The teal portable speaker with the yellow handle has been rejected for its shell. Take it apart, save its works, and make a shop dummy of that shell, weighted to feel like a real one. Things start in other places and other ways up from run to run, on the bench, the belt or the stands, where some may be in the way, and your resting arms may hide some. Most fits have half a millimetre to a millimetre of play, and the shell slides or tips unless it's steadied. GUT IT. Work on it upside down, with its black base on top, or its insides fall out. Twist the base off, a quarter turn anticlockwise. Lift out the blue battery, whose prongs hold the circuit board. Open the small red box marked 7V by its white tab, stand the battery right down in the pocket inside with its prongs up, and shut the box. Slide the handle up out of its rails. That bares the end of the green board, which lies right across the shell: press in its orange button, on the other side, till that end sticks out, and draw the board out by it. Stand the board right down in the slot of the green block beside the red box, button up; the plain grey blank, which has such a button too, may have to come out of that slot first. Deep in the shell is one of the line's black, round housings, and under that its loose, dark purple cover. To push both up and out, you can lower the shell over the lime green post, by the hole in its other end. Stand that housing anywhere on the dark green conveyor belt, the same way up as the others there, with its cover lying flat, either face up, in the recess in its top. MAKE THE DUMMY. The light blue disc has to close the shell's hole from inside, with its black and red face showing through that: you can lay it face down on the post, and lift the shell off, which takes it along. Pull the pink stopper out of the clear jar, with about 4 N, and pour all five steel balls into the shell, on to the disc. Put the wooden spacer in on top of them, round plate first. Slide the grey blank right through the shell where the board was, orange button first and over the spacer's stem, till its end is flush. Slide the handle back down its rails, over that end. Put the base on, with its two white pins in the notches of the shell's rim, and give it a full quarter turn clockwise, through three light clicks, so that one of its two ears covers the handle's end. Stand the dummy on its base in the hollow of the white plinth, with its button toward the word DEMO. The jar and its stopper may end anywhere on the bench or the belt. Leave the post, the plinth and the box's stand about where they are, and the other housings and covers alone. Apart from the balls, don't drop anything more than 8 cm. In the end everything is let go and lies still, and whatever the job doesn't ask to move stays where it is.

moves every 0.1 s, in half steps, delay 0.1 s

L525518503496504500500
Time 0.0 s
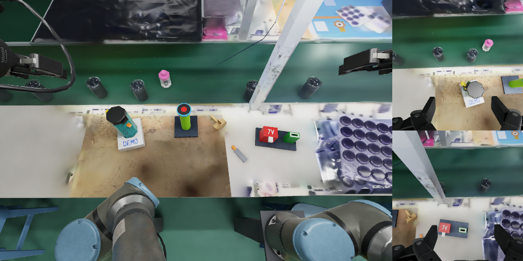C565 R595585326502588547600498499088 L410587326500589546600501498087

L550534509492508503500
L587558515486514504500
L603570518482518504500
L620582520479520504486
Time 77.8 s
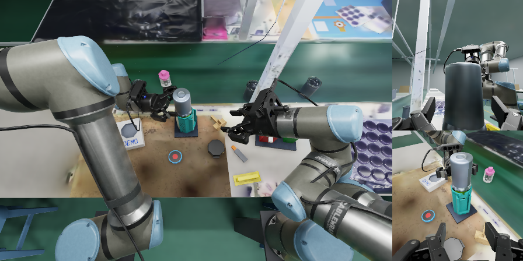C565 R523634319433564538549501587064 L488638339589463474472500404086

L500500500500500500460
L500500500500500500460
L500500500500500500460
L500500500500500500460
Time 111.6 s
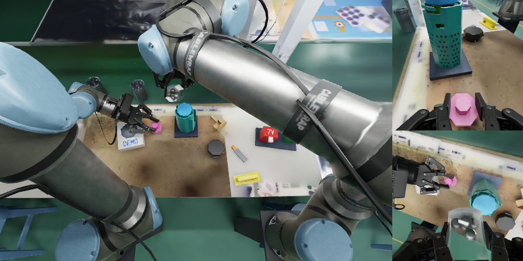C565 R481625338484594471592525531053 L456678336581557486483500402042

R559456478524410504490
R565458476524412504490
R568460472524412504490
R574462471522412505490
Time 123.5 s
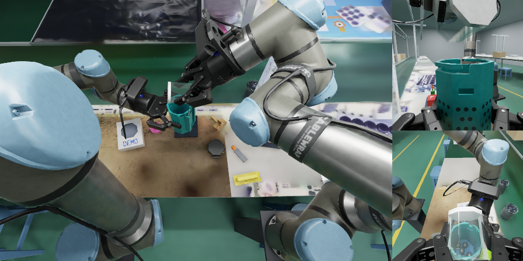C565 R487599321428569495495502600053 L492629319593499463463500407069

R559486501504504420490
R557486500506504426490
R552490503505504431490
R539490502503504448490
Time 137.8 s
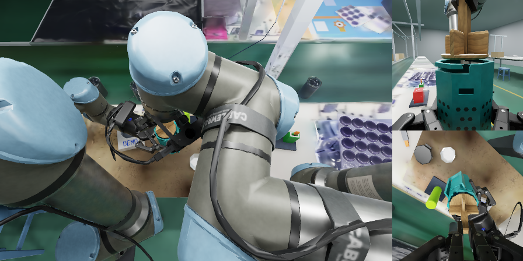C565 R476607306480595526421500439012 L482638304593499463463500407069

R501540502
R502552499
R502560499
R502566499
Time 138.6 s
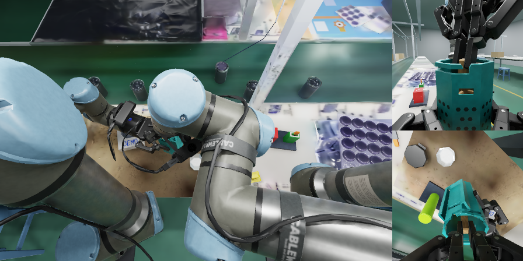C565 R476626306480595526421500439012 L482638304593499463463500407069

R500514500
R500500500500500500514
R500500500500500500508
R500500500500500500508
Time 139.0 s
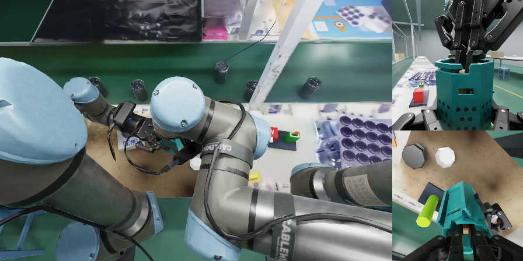C565 R476628306480595526421500439016 L482638304593499463463500407069

hold
hold
hold
R500470500
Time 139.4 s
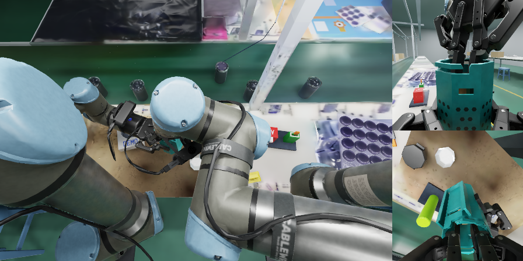C565 R476628306480595526421500439020 L482638304593499463463500407069

R500440500
R512442500499514503500
R522468498498526504500
R545506496495552508500
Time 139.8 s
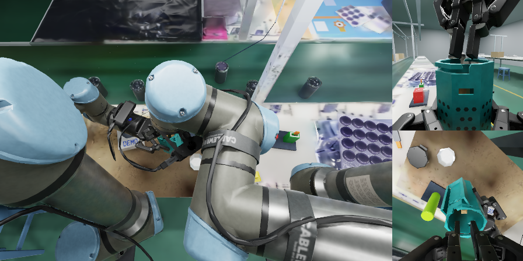C565 R478621306481595526418499443020 L482638304593499463463500407069

R560524494494568509500
R574546494491586512500
R578552494491588512500
R580558493491590512518
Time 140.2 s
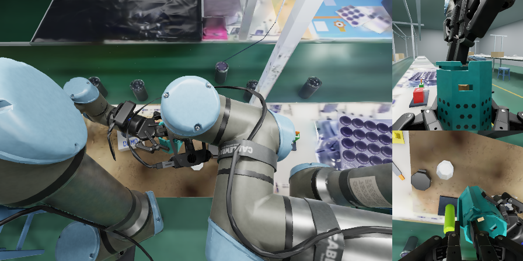C565 R488626305487595529402492484020 L482638304593499463463500407069

R583560493490590511518
R584562495490592511518
R584564495490592511505
R580562493490592511500 L508490514
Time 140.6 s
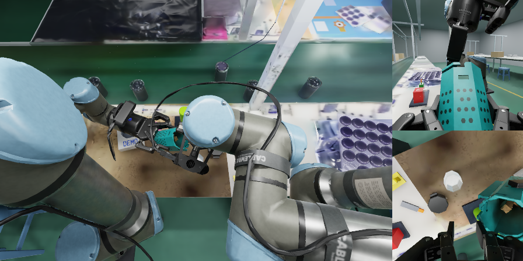C565 R503637304497596528410485541038 L482638304593499463463500407069

R580562493490592514500 L517482524
R580560493490592514500 L524478535
R577560492491590512500 L524478535
R577560492490590511500 L522478536
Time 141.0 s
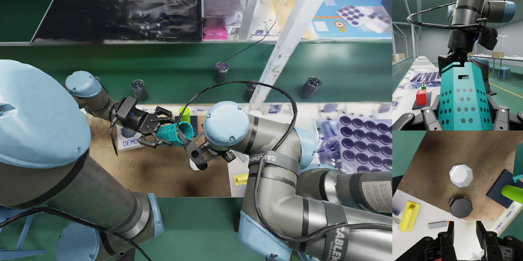C565 R518648302504598522450483585038 L485635308593499463463500407069

R577562492491590512500 L524478535
R579560491490592514500 L524478535
R577560492491592512500 L525478536
R577560492490592511500 L522478536
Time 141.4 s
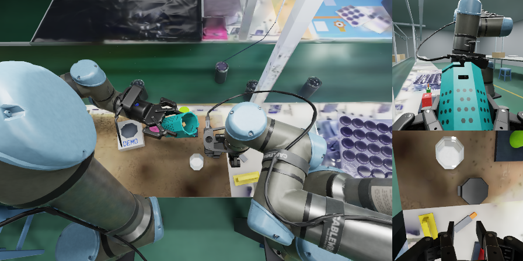C565 R532659301506599512506487599038 L489631314593499463463500407069

R577562492491592512500 L520480532
R573558492491586512500 L512488519
R569554493491580512500 L507496507
R553540495493562507500
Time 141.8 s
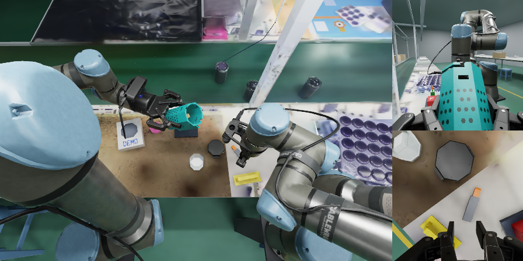C565 R545670300503600504559495581038 L492628319593499463463500407069

R542532495494548506500
R520516497498524504500
R509508499499510503500
hold
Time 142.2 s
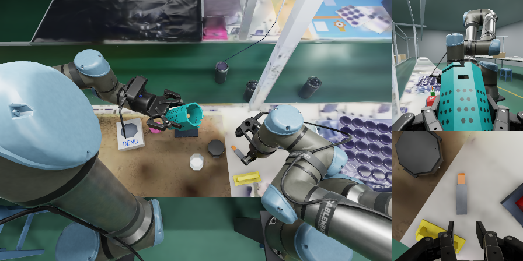C565 R552675299500600500578500562038 L492628319593499463463500407069

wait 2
R497526499
R494554499
R496566498
R499558498
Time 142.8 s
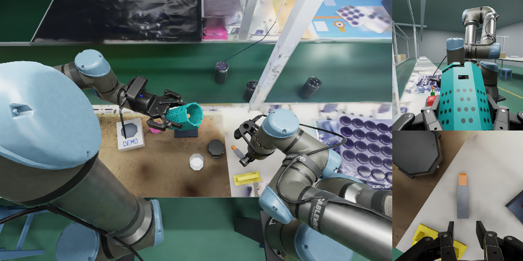C565 R551681299500600500579500562038 L492628319593499463463500407069

R499532498
R499514498
R500498500500500500462
R500498500500500500462
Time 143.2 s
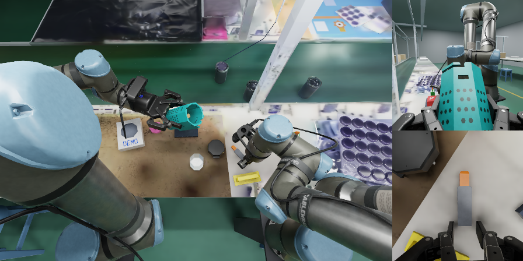C565 R551687299500600500579500562038 L492628319593499463463500407069

R498498501500500500463
R498500501500500500478
R498500501500500500479
R500500500500500500479
hold
R498472501 L499486506497502488490
R495442503500498500490 L498472513492502476490
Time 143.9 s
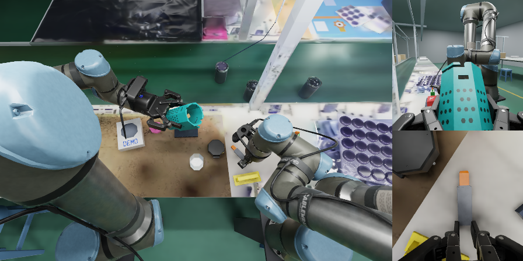C565 R551686299500600500579500562021 L492628319593498463463500407069

R482398513500490500490 L497460518489502467490
R472380520500482500490 L499460517487502468490
R463362528500476500490 L497458518489502467490
R461362529500476500490 L497458518489502467490
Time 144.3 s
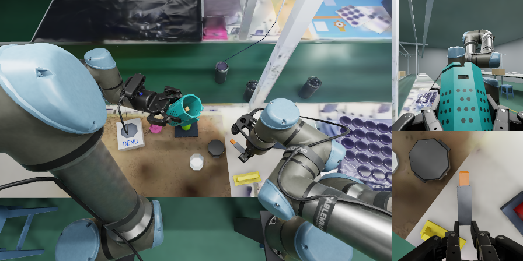C565 R548668301500600500574500567021 L492621322590478463462500407069

R460360530500474500490 L497458518488502465490
R460360530500474500490 L497460518488504465490
R460360530500474500490 L497460518488502465490
R460362530500474500490 L497458518488502465490
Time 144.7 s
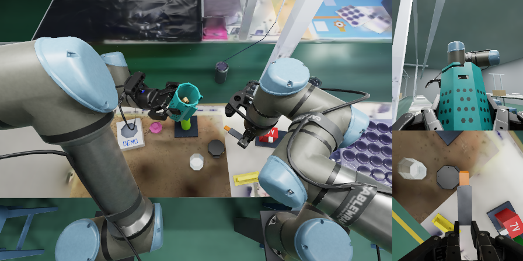C565 R541646306500600500564500577021 L492615325584458464461501408069

R460362530501474502490 L497458518486502466490
R460362530500474500490 L497458518488504465490
R455366530500474500490 L496462517490502469490
R450370533500474500490 L496464517491502470490
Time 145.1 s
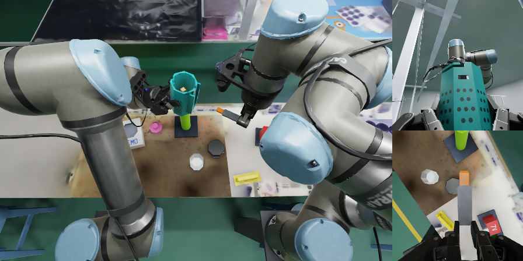C565 R533617312500600500548500588021 L491606329570437468460502408069

R448404530500480500490 L497478511494500483490
R449430527500488500490 L499490506497500492490
R458470519
R467486516
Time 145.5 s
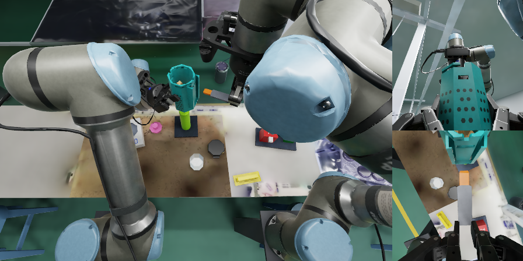C565 R524600317500600500538500592021 L491603330563429470460503409069

R485502507
R492500503
hold
hold
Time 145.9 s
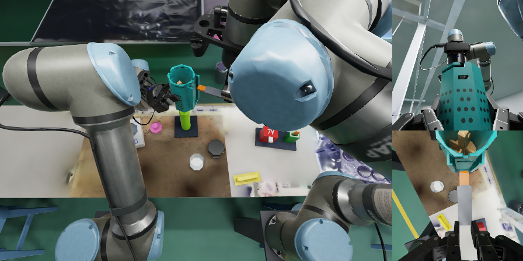C565 R521599319500600500538500593021 L491603330563429470460503408069

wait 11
R493500504
R485498507502502499490
R479498508
R477498509
R474498511
R469498515
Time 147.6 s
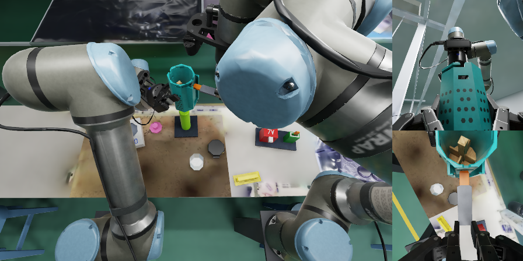C565 R517599320500600501539499592021 L491603330563429470460503408069

R466498517
R463500516
R463498516
R463498516
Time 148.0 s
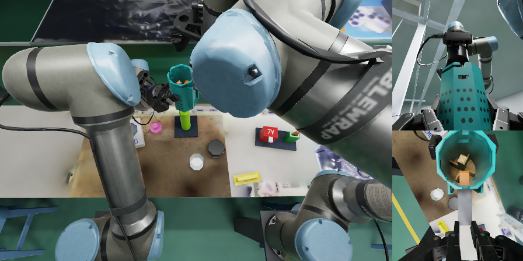C565 R511599322500600501539499592021 L491603330563429470460504408069

R463498516
R463500516
R468500513
R472500512
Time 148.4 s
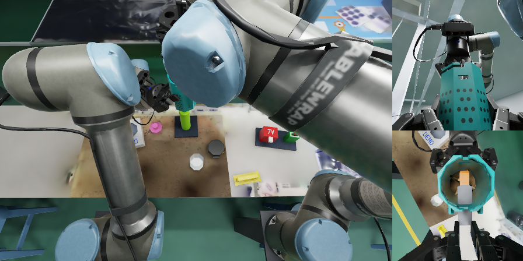C565 R505599325500600501539499592021 L491603330563429470460503408069

R485498507
R492498503
R500498500500500500514
R500498500500500500511
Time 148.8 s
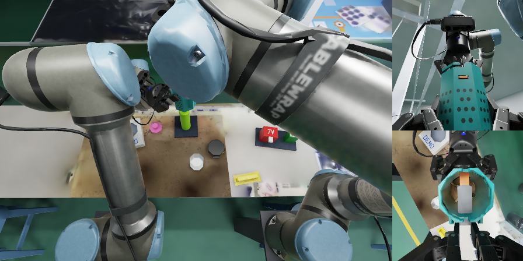C565 R502599326500600501539499592021 L491603330563429470460503408069

R500498500500500500511
R500498500500500500505
hold
hold
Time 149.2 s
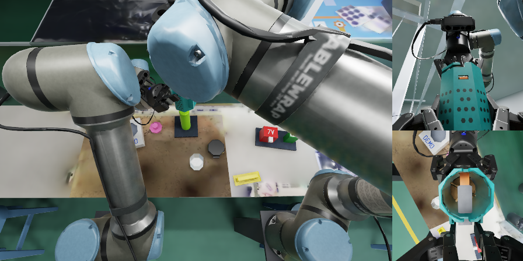C565 R502599326500600501539499592032 L491603330563429470460503408069

hold
R514504496
R527506490500498500500
R525506491
R510502496
R501502502500500500468
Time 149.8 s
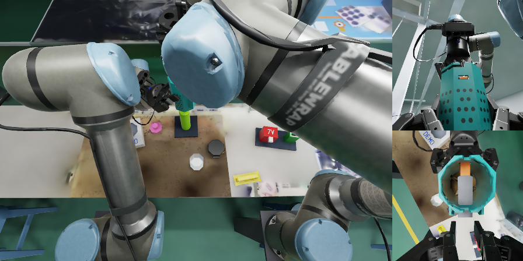C565 R505600325500600501538499593032 L491603330563429470460503408069

R501502502500500500468
R493502504500500500468
R485502507500500500485
R479500508
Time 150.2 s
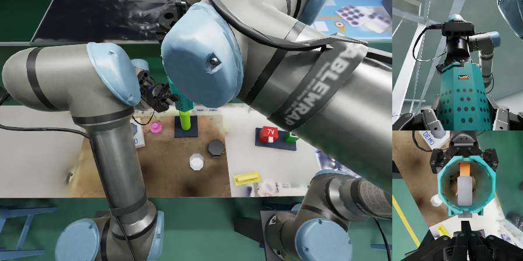C565 R505600325500600501538499593000 L491603330563429470460503408069

R479500508
R479500508
R477500509
R484500505
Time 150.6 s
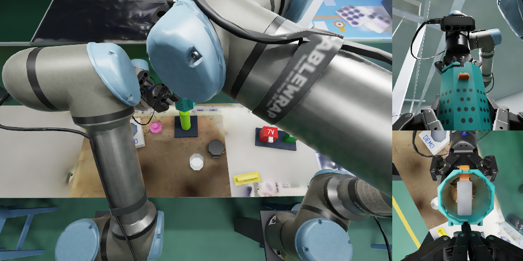C565 R501600327500600501538499593000 L491603330563429470460503408069

R492500503
hold
hold
R520506483501498497500
R538514467500496496500
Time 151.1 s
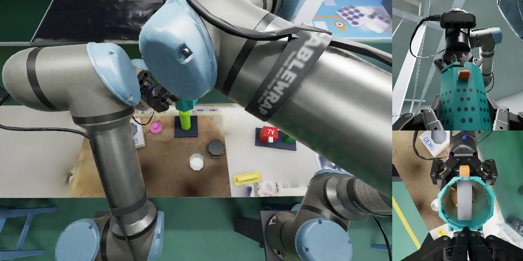C565 R500600327500600501538499593000 L491603330563429470460503408069

R559536433499490487500
R562552410497486480500
R562568391498480473500
R558574389498480473500
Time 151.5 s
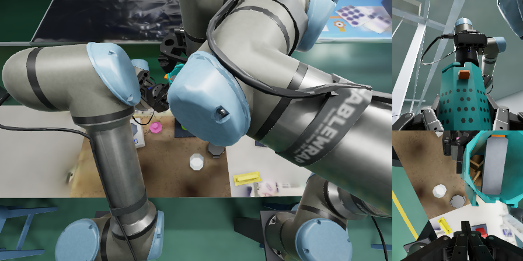C565 R510607315509600500531497595000 L491603330563429470460503408069

R557588394497478472534
R558596400497478472534
R561608415497476469534
R561614427497476469520
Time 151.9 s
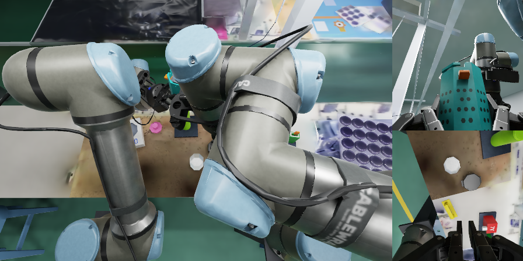C565 R520623295527596500517495598020 L491603330563429470460504408069

R561624443497476469507
R561628450495476470500
R561632462497476469500
R559634470497476469500
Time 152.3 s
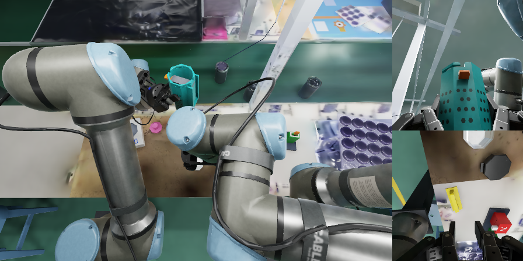C565 R530643286543590503503495600034 L491603330563429470460504408069

R556626480497478472500
R552620485496480474500
R539592490496484479500
R530572495498488482500
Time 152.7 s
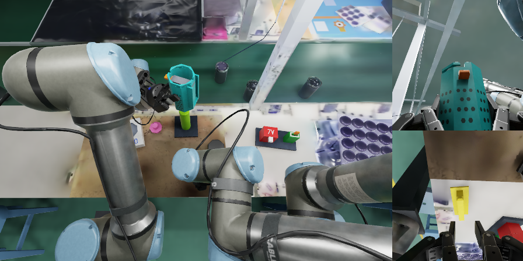C565 R541669281559580509487499599034 L491603330563429470460504408069

R515536498499494491500
R509516499
hold
hold
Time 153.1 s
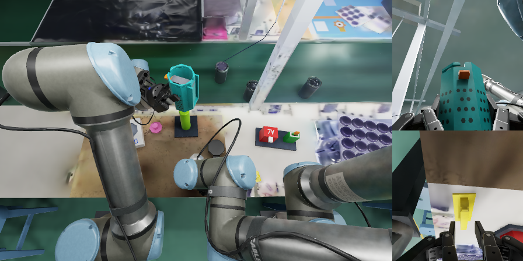C565 R544675280563577511483500599034 L491603330563429470460504408069

hold
R515518502
R529536505
R537544507
R533538508
R519522505
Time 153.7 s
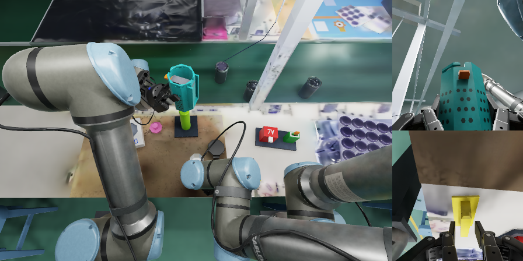C565 R549681281563577511483500598034 L491603330563429470460504408069

R508510502
R500500500500500500466
R500500500500500500466
R500500500500500500467
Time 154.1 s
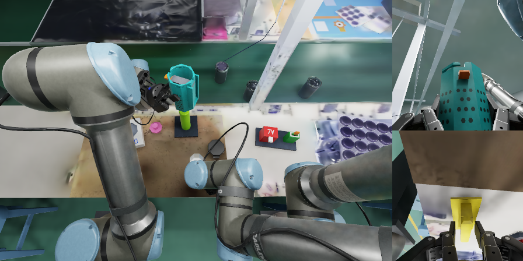C565 R550683281563577511483500598026 L491603330563429470460504408069

R500500500500500500483
R500500500500500500485
R500500500500500500485
R498474504501500502485
R496450505501502506490
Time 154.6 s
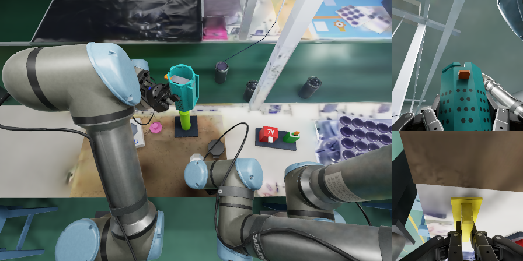C565 R550683281563576511483500598015 L491603330563429470460504408069

R479410520502506522490
R466392533503510536490
R451374547506512548490
R449372550507514552490
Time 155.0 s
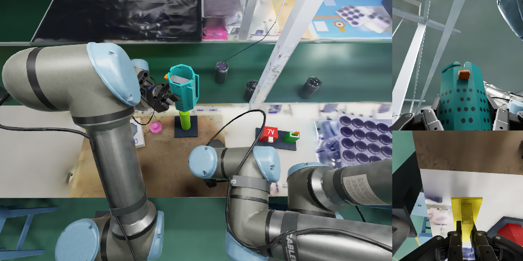C565 R546667285552585510487496599015 L491603330563429470460504408069

R446370553507516557490
R444370554505516558490
R442368555507516557490
R445368555507516557490
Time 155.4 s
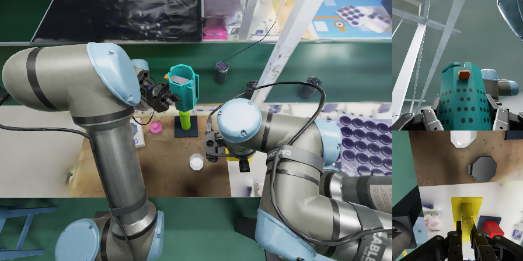C565 R536643295520598510499490599015 L491603330563429470460504408069

R445368555507516557490
R445368555505514558490
R443366556507514557490
R445366555507516557490
